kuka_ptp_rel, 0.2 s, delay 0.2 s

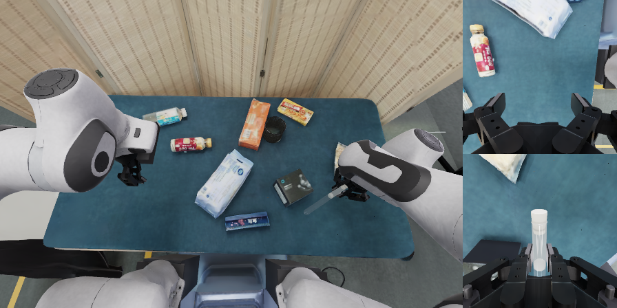R joints -16 -9 -8 -156 8 136 -19, 325 -368 118, -13 19 -97, -83 -56 0, 18. L joints 0 -41 0 -153 -1 112 45, 328 244 310, 0 -1 -100, -100 0 0, 85. Camera 135 -14 865, 39 3 -92, 5 -100 -2

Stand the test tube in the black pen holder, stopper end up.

R: PTP_REL {A1 0.12, A2 0.01, A3 -0.16, A4 0.07, A5 -0.08, A6 -0.06, A7 0.01}
R: GRIP(0.3)
